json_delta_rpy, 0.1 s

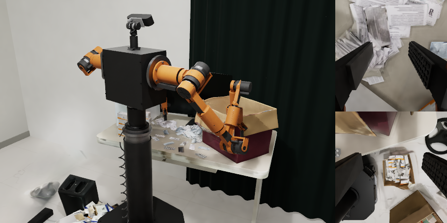R 374 -404 215, 25 1 -97, -1 -100 -1, 73. L 599 316 82, 17 7 -98, -60 -78 -16, 48. Camera -1033 -1088 918, 72 61 -34, 64 -76 0

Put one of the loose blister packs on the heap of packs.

{"left": {"position": {"x": -14.8, "y": -7.3, "z": 12.5}, "rotation": {"roll": 0.2, "pitch": 0.5, "yaw": -3.8}}}
